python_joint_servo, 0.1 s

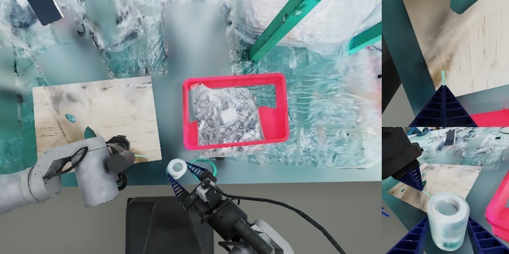R joints 20 -42 41 -125 -18 6 -85, 234 -26 118, 65 68 -33, 64 -73 -24, 55. L joints -44 49 -56 -122 52 90 -70, 275 128 85, 6 0 -100, 99 -8 6, 3. Camera 303 3 849, 8 -10 -99, 0 -100 10
right.servo_j([0.358, -0.728, 0.721, -2.181, -0.307, 0.107, -1.478])
right.gripper.move(0.055)
left.servo_j([-0.771, 0.855, -0.977, -2.126, 0.911, 1.567, -1.222])
left.gripper.move(0.003)

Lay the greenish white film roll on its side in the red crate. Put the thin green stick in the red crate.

right.servo_j([0.415, -0.705, 0.619, -2.249, -0.368, 0.198, -1.398])
right.gripper.move(0.014)
left.servo_j([-0.793, 0.874, -0.987, -2.159, 0.907, 1.553, -1.146])
left.gripper.move(0.000)
